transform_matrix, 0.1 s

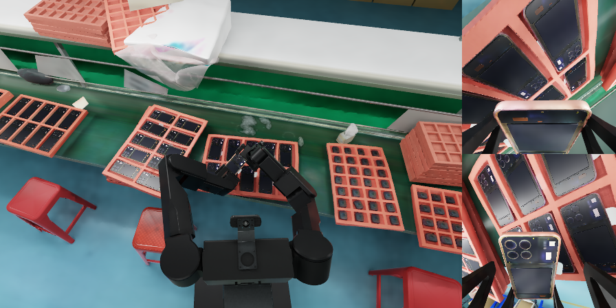R 554 -30 165, 31 38 -87, -53 -69 -49, 97. L 492 66 119, 60 11 -79, 53 69 49, 76. Camera -149 40 1312, 54 0 -84, -3 -100 -2
right matrix: 0.789 -0.528 0.315 0.554 -0.614 -0.694 0.376 -0.030 0.020 -0.489 -0.872 0.165; gripper: 0.097
left matrix: -0.601 0.530 0.598 0.492 0.716 0.689 0.109 0.066 -0.354 0.494 -0.794 0.119; gripper: 0.076

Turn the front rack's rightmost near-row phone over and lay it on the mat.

right matrix: 0.788 -0.518 0.332 0.555 -0.615 -0.695 0.373 -0.055 0.037 -0.499 -0.866 0.181; gripper: 0.099
left matrix: -0.601 0.530 0.598 0.492 0.716 0.689 0.109 0.066 -0.354 0.494 -0.794 0.120; gripper: 0.036
